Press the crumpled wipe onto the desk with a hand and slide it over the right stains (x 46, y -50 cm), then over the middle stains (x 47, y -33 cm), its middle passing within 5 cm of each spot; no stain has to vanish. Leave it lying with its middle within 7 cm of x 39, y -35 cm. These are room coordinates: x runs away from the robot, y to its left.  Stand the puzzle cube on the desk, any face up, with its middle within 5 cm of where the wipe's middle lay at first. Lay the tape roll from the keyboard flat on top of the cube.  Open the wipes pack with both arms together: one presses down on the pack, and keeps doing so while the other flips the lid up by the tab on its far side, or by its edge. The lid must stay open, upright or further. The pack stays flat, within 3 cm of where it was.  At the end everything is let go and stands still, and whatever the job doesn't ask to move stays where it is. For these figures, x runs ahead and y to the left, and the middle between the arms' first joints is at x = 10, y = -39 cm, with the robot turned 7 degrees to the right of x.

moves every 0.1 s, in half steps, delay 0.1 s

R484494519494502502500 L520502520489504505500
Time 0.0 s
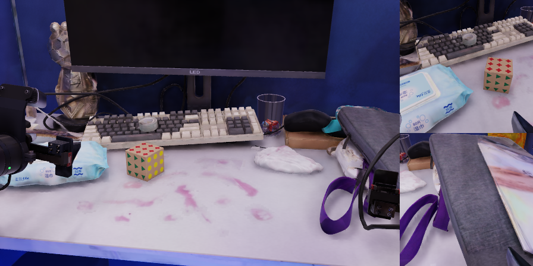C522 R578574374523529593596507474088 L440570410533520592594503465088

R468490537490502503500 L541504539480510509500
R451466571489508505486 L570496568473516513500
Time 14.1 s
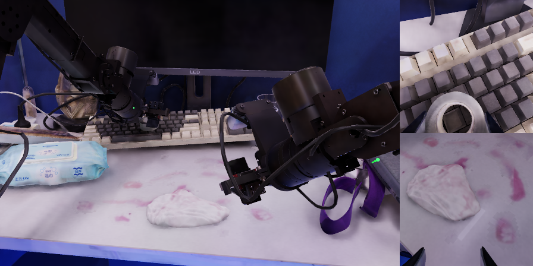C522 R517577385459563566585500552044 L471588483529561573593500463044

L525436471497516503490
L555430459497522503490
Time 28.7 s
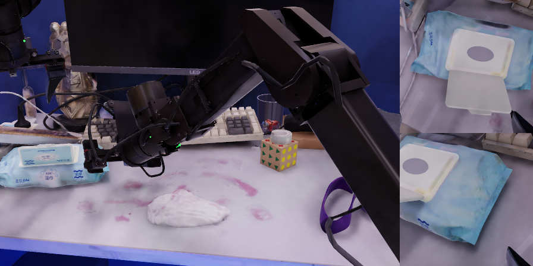C522 R454591430434554552572525565087 L421560426491594532592496538088

R485412521522500519500
R483412523524500519500
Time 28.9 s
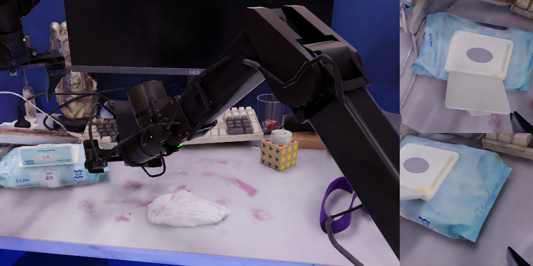C522 R455591430434554552572525565087 L421559426491594533592496538088

R481412524524500519500
R481412524522500519500
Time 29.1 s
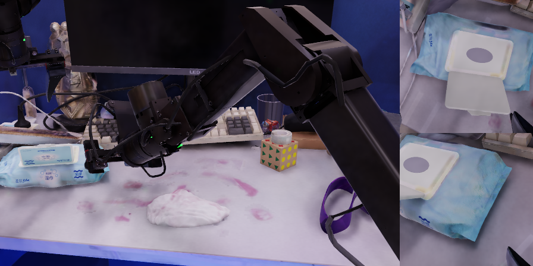C522 R455591430434554552572525565087 L421559426491594533592496538088

R483412523522500519500
R485426521519500516500
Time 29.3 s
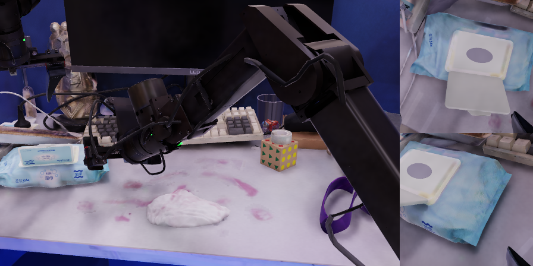C522 R454588431433551554571525566087 L421559426491594533592496538088

R489454513513500511500
R495480505506500507500
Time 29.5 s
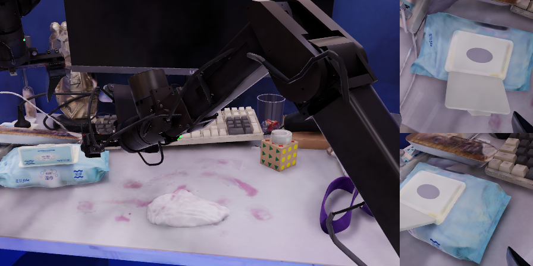C522 R453582432431546556570524567087 L421559426491594533592496538088

R499490502
R500494500
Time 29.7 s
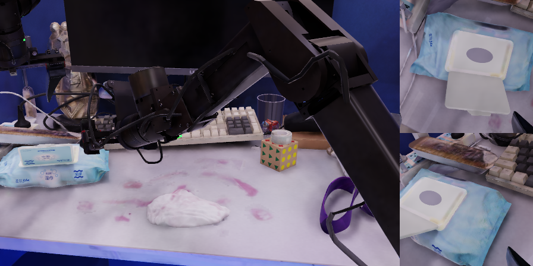C522 R452581433430544557570524567087 L421559426491594533592496538088

hold
hold
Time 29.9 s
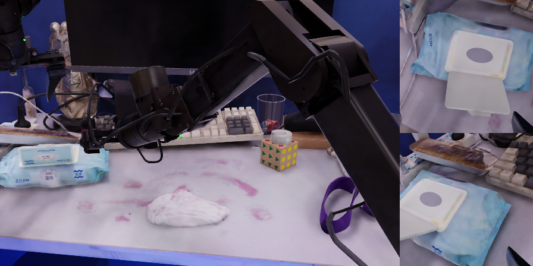C522 R452580433430543557570524567087 L421559426491594533592496538088

hold
hold
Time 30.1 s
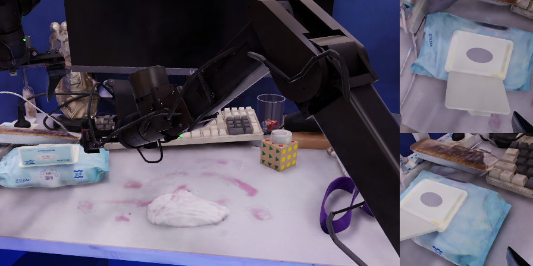C522 R452580433430543557570524567087 L421559426491594533592496538088

hold
hold
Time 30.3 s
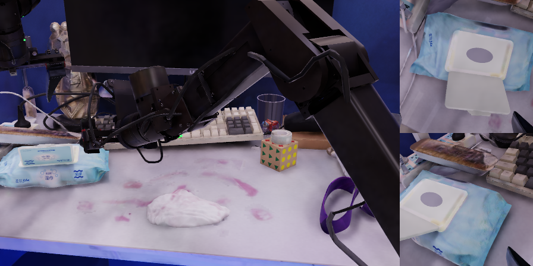C522 R452580433430543557570524567087 L421559426491594533592496538088

hold
hold
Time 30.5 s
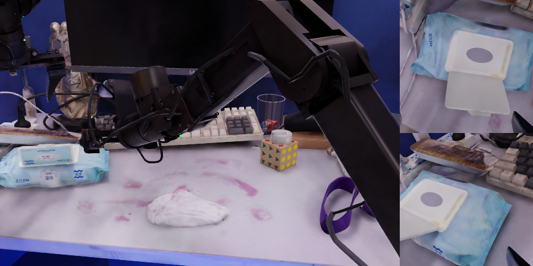C522 R452580433430543557570524567087 L421559426491594533592496538088

hold
hold
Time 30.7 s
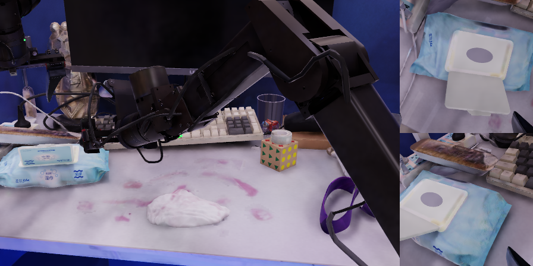C522 R452580433430543557570524567087 L421559426491594533592496538088

hold
hold
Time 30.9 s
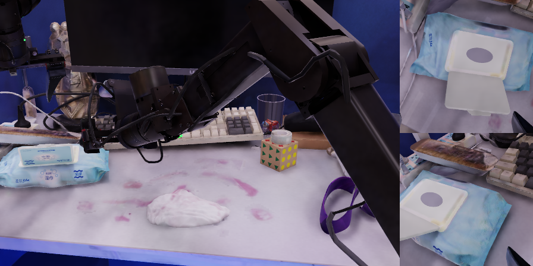C522 R452580433430543557570524567087 L421559426491594533592496538088

hold
hold
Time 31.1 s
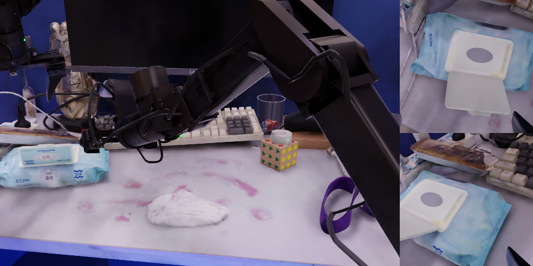C522 R452580433430543557570525567087 L421559426491594533592496538088

done
